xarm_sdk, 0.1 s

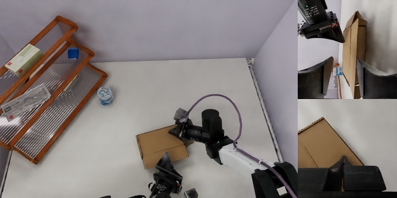R 348 -99 69, 39 82 -42, 90 -43 0, 0. L 233 -75 79, 82 -53 -20, -28 -8 -96, 55. Camera 58 13 918, 46 -3 -89, -4 -100 1
right.set_servo_cartesian([347.6, -98.6, 69.0, 179.8, -65.4, 65.0])
right.set_gripper_position(0)
left.set_servo_cartesian([233.3, -74.6, 78.7, -102.0, -12.3, -120.4])
left.set_gripper_position(533)

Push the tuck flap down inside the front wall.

right.set_servo_cartesian([347.7, -98.6, 69.0, 179.6, -65.4, 65.1])
left.set_servo_cartesian([235.6, -71.7, 63.5, -103.4, -10.9, -119.7])
left.set_gripper_position(469)
